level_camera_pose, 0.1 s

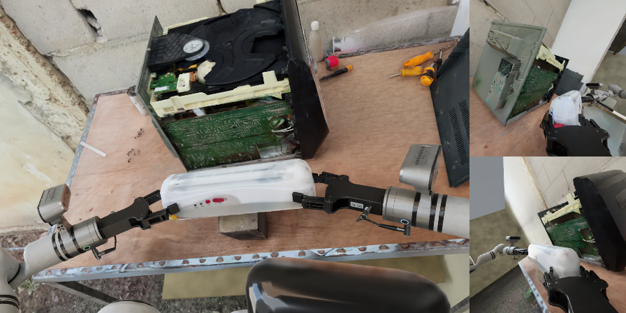R 4 560 311, -88 18 43, 46 42 78, 63. L -275 555 314, 89 17 42, 45 -42 -79, 63. Camera 689, -20 79 58, 97 24 0
R501640328412518543546542578063 L431639329589517542545458421063

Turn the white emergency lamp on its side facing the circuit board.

R500637327410523538544554572051 L433636327590522536543446428051
